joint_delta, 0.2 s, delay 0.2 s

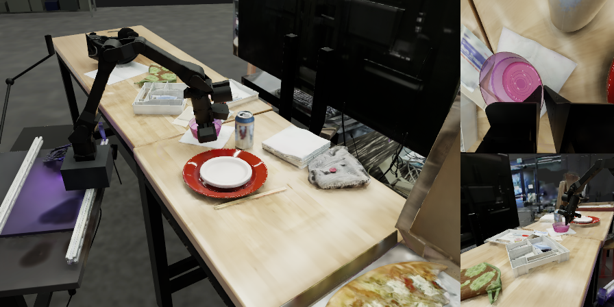R joints -4 117 84 -49 -17 -3, 411 22 38, 15 29 -95, 2 -96 -29, 2. Camera 312 -1167 718, 13 83 -54, 99 -15 0

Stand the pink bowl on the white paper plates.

R500488514478500500498
